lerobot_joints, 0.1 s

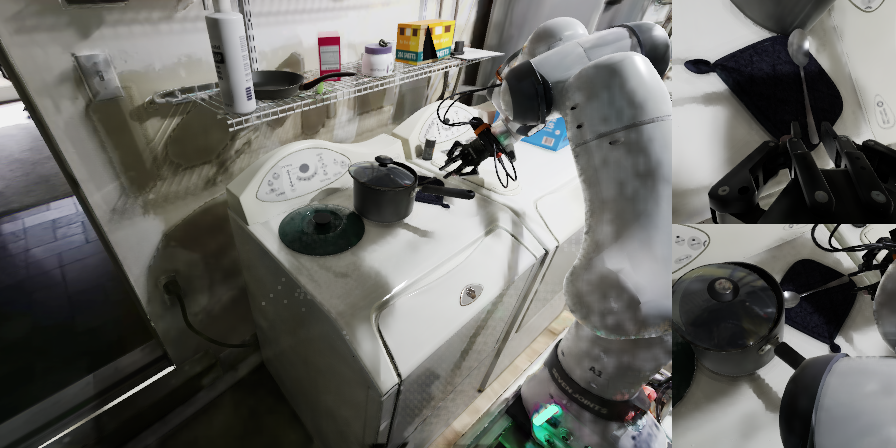R joints -19 42 -34 -92 72 102 10, 595 -358 55, 50 53 -68, 85 -17 49, 28. Camera 2 512 570, 66 -47 -59, -59 -81 -1
{"j1.pos": -18.9, "j2.pos": 42.0, "j3.pos": -34.1, "j4.pos": -91.6, "j5.pos": 72.4, "j6.pos": 101.7, "j7.pos": 10.2, "grip.pos": 32}

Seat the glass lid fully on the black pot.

{"j1.pos": -12.9, "j2.pos": 32.8, "j3.pos": -37.7, "j4.pos": -95.5, "j5.pos": 64.0, "j6.pos": 103.8, "j7.pos": 17.4, "grip.pos": 49}
